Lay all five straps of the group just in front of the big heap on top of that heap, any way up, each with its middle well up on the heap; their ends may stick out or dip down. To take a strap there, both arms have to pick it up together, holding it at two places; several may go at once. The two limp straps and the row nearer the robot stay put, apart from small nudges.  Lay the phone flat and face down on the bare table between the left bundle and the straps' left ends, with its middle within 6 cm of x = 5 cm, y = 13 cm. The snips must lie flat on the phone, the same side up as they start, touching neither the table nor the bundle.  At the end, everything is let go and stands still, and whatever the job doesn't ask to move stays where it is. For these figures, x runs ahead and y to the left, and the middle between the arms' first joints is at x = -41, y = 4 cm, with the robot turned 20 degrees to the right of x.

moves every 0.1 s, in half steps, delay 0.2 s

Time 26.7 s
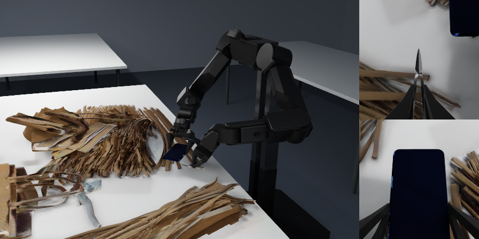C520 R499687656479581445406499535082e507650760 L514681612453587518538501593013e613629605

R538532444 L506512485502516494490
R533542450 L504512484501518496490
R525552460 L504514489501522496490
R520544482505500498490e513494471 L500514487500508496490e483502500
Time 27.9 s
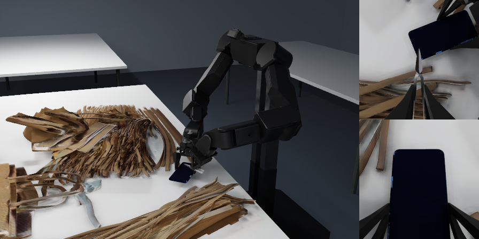C520 R506703640480582446407500536082e514648741 L515681608464587533569501572013e603625603

R511508493e499492491 L499512504503508499490e482502502
R516508491 L496510505505508498490
R512506490 L498512506503516497490
R507504492e499492491 L494510504503508499490e478500501
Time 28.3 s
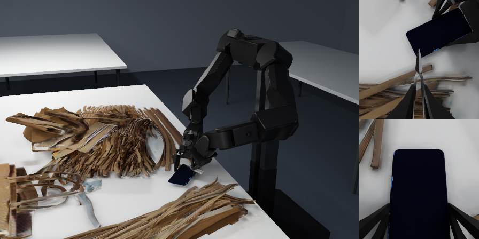C520 R506706640480582447407500536082e514647741 L516681608467587536575501566013e600625603

R509504493 L493508506504506500490
R507506492 L502510505501506496490
R507508492 L497508503
R511506493 L496510511
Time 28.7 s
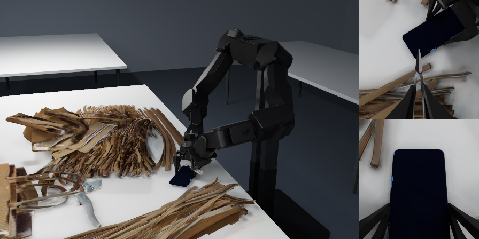C520 R506707640480582446407500536082e514647740 L516682607470587539580501560013e597624603

R514500490 L498510512e492492497
R517498489 L499508508e493490495
R516498491
R516498491 L500496496
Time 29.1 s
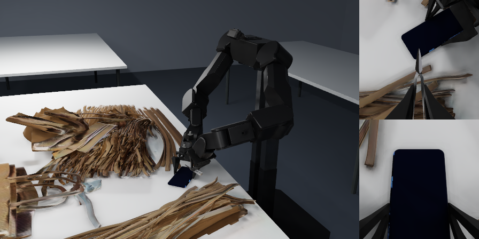C520 R505708640479582446407499536082e514647740 L515683609471587540580499560013e596623603

R516498491 L500496496
R514498492 L500498496
R510500497 L501498496
R506504502 L501500496
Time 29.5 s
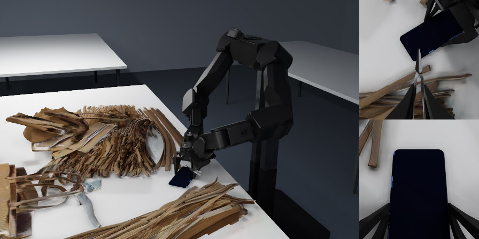C520 R506708639479582446407500536082e514646739 L515683609471587540580499560013e596623603

R503504503
R501504503
hold
hold
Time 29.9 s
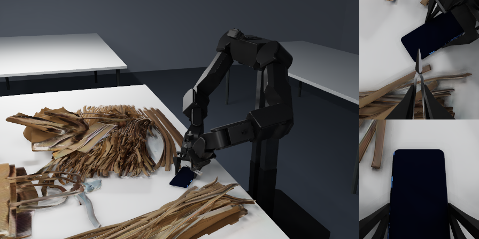C520 R507708639479582446406500535082e514646739 L515683608471587540580499560013e596623602

hold
R499500502500500500519
R499502502500500500519
R499500502500500500517
hold
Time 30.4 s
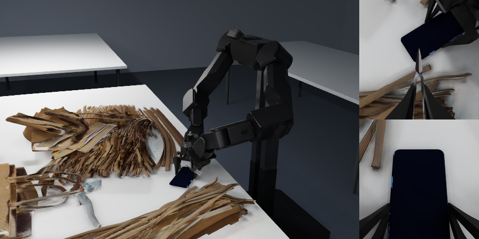C520 R507708639479581446406500535090e514646739 L515683608471587540580499560013e596623602

hold
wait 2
R500486500 L502500501500516500490
R500474500 L502500501500532500490
R502450511 L484494503505528504490
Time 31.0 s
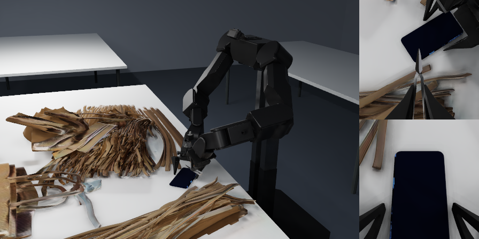C520 R507707639480582446406500535099e514646739 L516683608473588540582499557013e595622602

R495436530 L475488516508526507490e454458492
R488440527496498505500 L492494510500524500490e467442486
R485458539494498504492 L510504497491526495490
R486470556497500503492 L511504493495524496490
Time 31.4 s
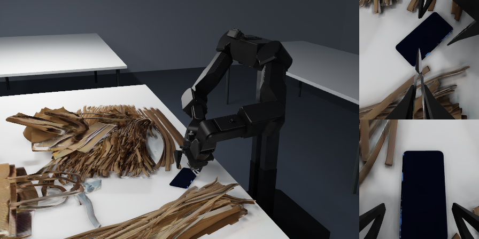C520 R510700642481582447406501535099e511646743 L514682609479585548591499541013e587618602

R482480572499502502495 L509502499495524496490
R481486574500500500491 L504502500496524499490
R489484571498498499491 L506504500496526499490e466454500
R489488575498500499495 L509504499495526496490e467458503
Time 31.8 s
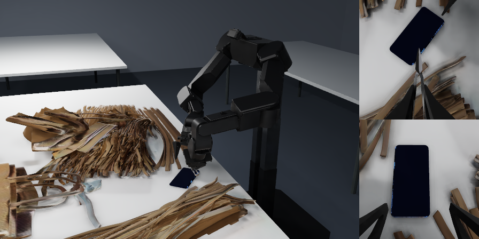C520 R507694653480581446406500535089e506647754 L515682608487586550597500525013e581609601

R493496553 L508500496497516497490
R493498553500502500491 L503504499496516499490
R492492563500502500491 L502506505499522497490
R488492579500500500495 L501504503497524497490
